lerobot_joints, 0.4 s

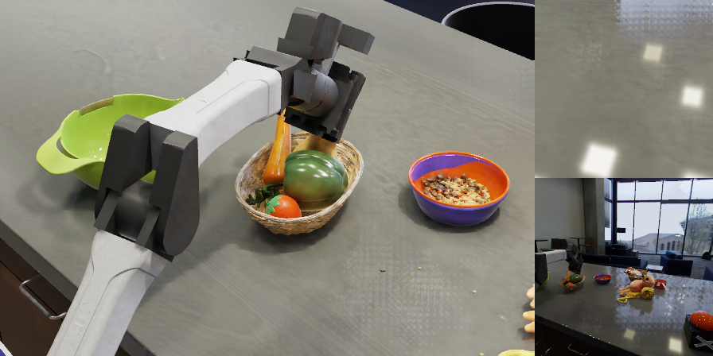R joints 15 139 137 -33 -6 5, 615 181 84, 77 30 -57, 28 -95 -12, 31. Camera -253 -621 791, 57 61 -55, 73 -69 0
{"j1.pos": 14.5, "j2.pos": 139.0, "j3.pos": 137.3, "j4.pos": -32.9, "j5.pos": -5.6, "j6.pos": 4.9, "grip.pos": 41}

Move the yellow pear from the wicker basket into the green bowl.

{"j1.pos": 15.3, "j2.pos": 131.5, "j3.pos": 137.4, "j4.pos": -30.1, "j5.pos": -6.4, "j6.pos": 3.8, "grip.pos": 0}
